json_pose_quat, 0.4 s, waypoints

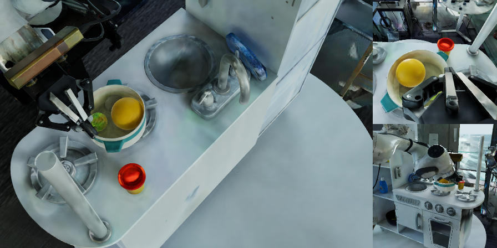R 688 -283 86, 77 1 -64, 0 -100 -1, 5. Camera 1051 -420 792, -30 34 -89, 75 67 0
{"arm": {"position": [0.688, -0.283, 0.086], "rotation": [0.004, -0.906, 0.002, -0.422], "gripper": 0.005}}

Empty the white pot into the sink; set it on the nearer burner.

{"arm": {"position": [0.687, -0.281, 0.104], "rotation": [0.004, -0.906, 0.000, -0.422], "gripper": 0.000}}
